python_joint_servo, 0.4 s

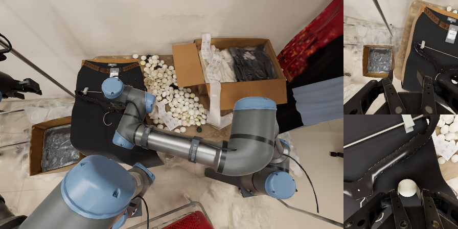R joints -24 -134 -61 -73 90 92, 442 303 255, 1 4 -100, -45 -89 -4, 43. L joints -44 -93 -90 -79 85 34, 497 640 469, 17 3 -99, 18 -98 0, 60. Camera 161 140 1032, 31 -10 -95, -14 -99 6
right.servo_j([-0.427, -2.343, -1.059, -1.269, 1.579, 1.599])
right.gripper.move(0.043)
left.servo_j([-0.773, -1.622, -1.563, -1.383, 1.476, 0.588])
left.gripper.move(0.060)

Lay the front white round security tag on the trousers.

right.servo_j([-0.427, -2.339, -1.055, -1.278, 1.579, 1.599])
right.gripper.move(0.062)
